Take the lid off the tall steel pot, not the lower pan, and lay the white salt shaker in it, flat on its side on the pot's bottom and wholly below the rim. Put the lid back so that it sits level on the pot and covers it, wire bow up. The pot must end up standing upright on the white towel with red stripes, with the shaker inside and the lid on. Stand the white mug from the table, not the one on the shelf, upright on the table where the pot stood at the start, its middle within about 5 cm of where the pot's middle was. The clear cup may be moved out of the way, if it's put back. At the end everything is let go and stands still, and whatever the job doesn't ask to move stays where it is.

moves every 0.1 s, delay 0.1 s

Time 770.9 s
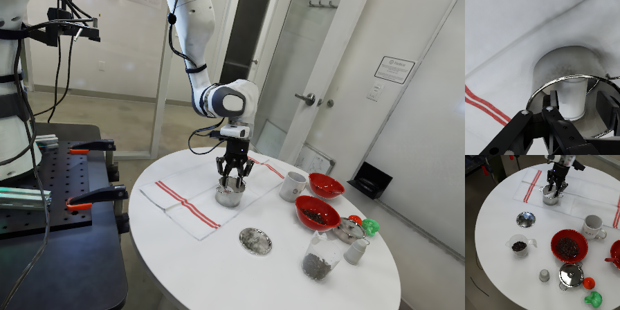C525 R530609417510595471595499531042e443465411

R493459480517527501500
R494466471522535503500
R497471467524539504500
R498477474521532503500
R497481483517525502500
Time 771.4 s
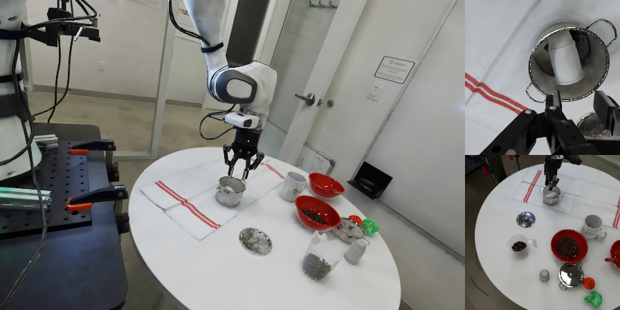C525 R531596410502599488600498496039e446452403

R495487494511514501500
R493493502506507500500
R493497505503503499500
R495500504502502499500
R497500502
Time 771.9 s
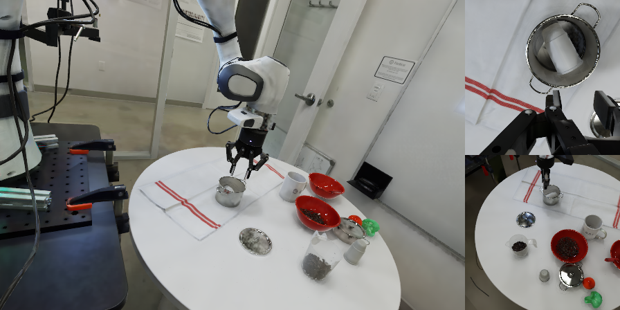C525 R530593407498600499598502481039e449446395

R499499500501502498500
hold
R499498500
R499498500
hold
